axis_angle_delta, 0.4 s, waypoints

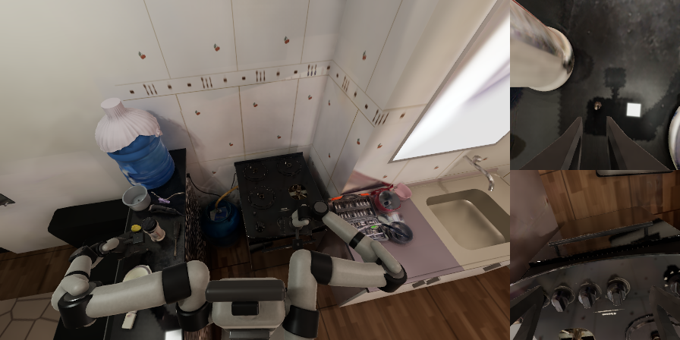R 312 -204 174, 1 -5 -100, 6 100 -5, 89. L 263 498 182, 22 -38 -90, -97 -22 -14, 19. Camera -104 -34 1159, 63 1 -77, -2 -100 -3

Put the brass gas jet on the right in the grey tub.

right position: -0.1 0.3 0.0; rotation: 1.00 -0.04 -0.08 0.1
left position: 0.3 -0.7 -1.5; rotation: 0.45 0.81 -0.38 0.8; gripper: 2.1
